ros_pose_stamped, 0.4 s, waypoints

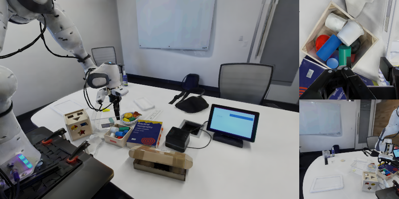R 499 -36 145, 0 1 -100, 72 69 1, 50. Camera -60 -638 660, 75 48 -45, 52 -85 -4
pose: {position: {x: 0.4994, y: -0.0363, z: 0.1447}, orientation: {x: -0.393, y: -0.920, z: -0.005, w: 0.003}}
gripper: {position: 0.0500}

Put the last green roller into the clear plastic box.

pose: {position: {x: 0.4751, y: -0.0671, z: 0.1198}, orientation: {x: -0.395, y: -0.918, z: -0.010, w: -0.011}}
gripper: {position: 0.0497}
